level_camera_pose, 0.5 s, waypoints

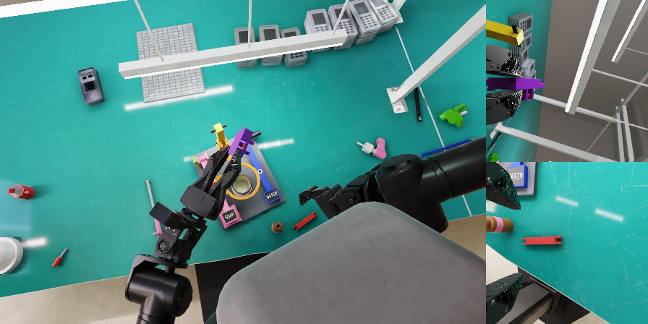R 193 794 58, -22 96 -16, 55 -1 -83, 86. L -23 618 199, 50 -8 86, 82 -27 -51, 16. Camera 861, 0 96 27, 100 0 0
R548699264478596484555499417086 L494655300550492586582473449016

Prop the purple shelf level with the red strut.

R547702264479596485556499417039 L494655300550492586582473449000
